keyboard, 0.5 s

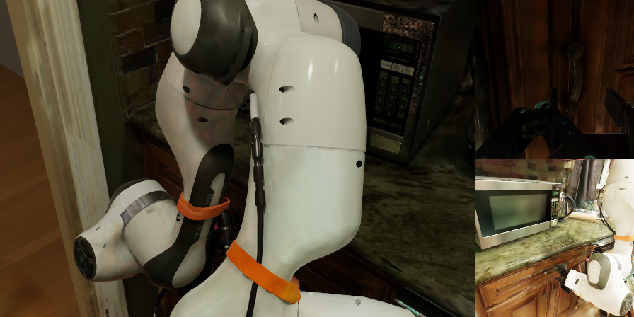R -23 781 858, 63 43 64, -30 90 -32, 53. Camera 671, 0 57 82, 100 0 0

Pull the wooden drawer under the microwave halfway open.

-
